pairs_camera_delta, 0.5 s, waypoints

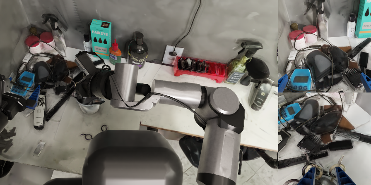R -206 -38 860, -61 -10 78, 67 -60 45, 27. L -404 -28 825, 19 -67 72, 97 26 -1, 101. Camera 863, 10 -50 -86

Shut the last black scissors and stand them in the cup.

R: position x=+24 y=+0 z=-37 rotation rx=+0.2 ry=+0.0 rz=-0.3 grip=+3
